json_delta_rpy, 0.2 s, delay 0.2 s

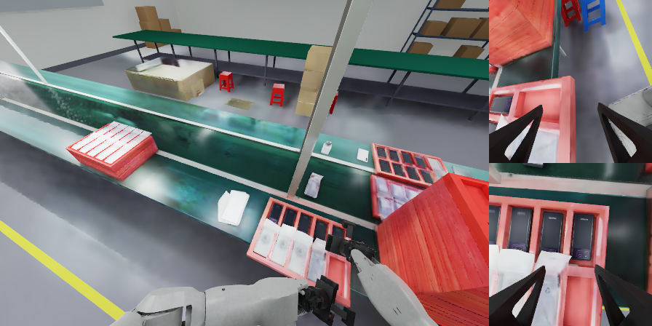R 401 -357 98, 44 -15 -88, -34 -94 -1, 79. L 212 -289 51, -1 -74 -67, -83 38 -40, 88. Base. Camera 157 59 884, 69 0 -72, 0 -100 0

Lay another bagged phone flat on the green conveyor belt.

{"right": {"position": {"x": -13.7, "y": 0.2, "z": -5.8}, "rotation": {"roll": -0.3, "pitch": 1.3, "yaw": -0.2}, "grip": 0.89}, "left": {"grip": 0.99}}
